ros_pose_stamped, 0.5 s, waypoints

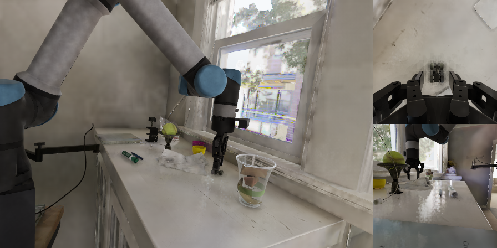R 544 -239 39, 0 -1 -100, -91 -40 1, 41. Camera -32 -631 248, 71 69 -13, 70 -70 11
pose: {position: {x: 0.5443, y: -0.2394, z: 0.0392}, orientation: {x: 0.838, y: -0.546, z: 0.000, w: 0.003}}
gripper: {position: 0.0412}

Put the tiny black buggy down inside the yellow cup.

pose: {position: {x: 0.5443, y: -0.2391, z: 0.0241}, orientation: {x: 0.838, y: -0.545, z: -0.001, w: 0.003}}
gripper: {position: 0.0012}
